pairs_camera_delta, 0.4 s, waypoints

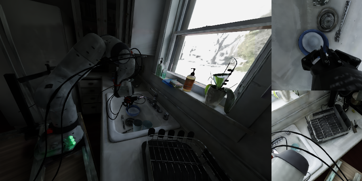R -80 191 1010, 3 86 50, -93 21 -31, 18. Camera 528, 12 -90 -43

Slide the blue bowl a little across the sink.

position x=-1 y=+0 z=+2 rotation rx=-0.4 ry=+0.7 rz=+0.3 grip=+1
